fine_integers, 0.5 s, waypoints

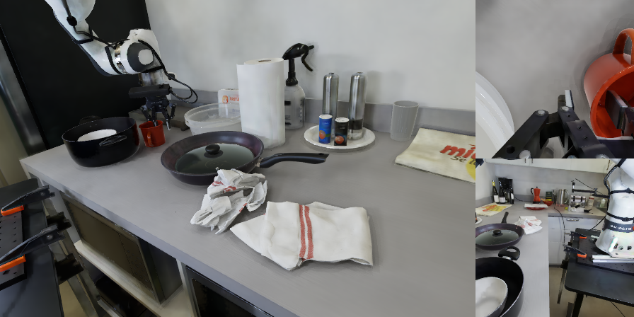R 609 340 62, 0 0 -100, -80 59 0, 39. Camera 265 -664 398, 50 75 -44, 80 -59 -9
60887,33987,6201,-14139,28030,0,3946

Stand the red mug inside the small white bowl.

60690,33985,6457,-14130,28060,-33,3920
